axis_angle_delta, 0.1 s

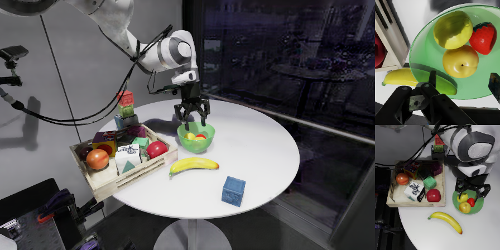R 657 -44 103, -11 -34 -93, 96 -29 -1, 66. Camera 194 -491 457, 60 64 -47, 73 -69 -1

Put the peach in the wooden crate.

position: 0.5 0.0 -0.5; rotation: -0.27 -0.58 0.77 1.0; gripper: 6.6
